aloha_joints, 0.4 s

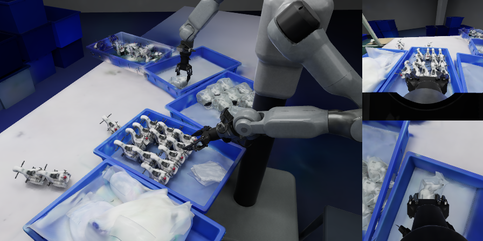R joints 24 47 -124 58 57 2 -37, 488 -423 41, 3 13 -99, 98 -21 0, 62. L joints 112 -74 -32 -124 -8 20 0, 286 223 150, 78 -11 -61, -15 -99 -1, 89. Camera 90 1039 923, 21 -76 -62, -96 -28 1
[1.959, -1.286, -0.557, -2.156, -0.144, 0.348, 0.002, 1.00, 0.426, 0.815, -2.159, 1.015, 0.995, 0.042, -0.637, 0.70]

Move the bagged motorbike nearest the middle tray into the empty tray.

[1.959, -1.286, -0.557, -2.156, -0.144, 0.348, 0.002, 1.00, 0.404, 0.825, -2.151, 0.992, 1.002, 0.052, -0.634, 0.23]
